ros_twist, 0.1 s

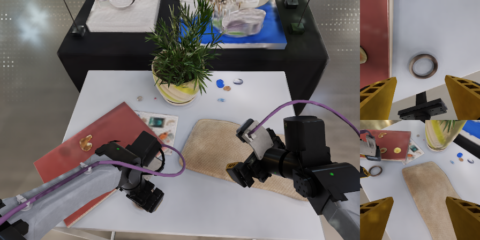R 287 -133 169, 47 52 -72, 75 -66 2, 92. L 203 147 49, -1 1 -100, -50 -87 0, 89. Camera 47 -6 728, 51 6 -86, 6 -100 -4

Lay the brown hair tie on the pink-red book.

right_twist: {linear: {x: -0.006, y: -0.031, z: 0.012}, angular: {x: 0.03, y: -0.03, z: 0.00}}
right_gripper: {position: 0.093}
left_twist: {linear: {x: 0.000, y: 0.000, z: 0.000}, angular: {x: 0.00, y: 0.00, z: 0.00}}
left_gripper: {position: 0.090}
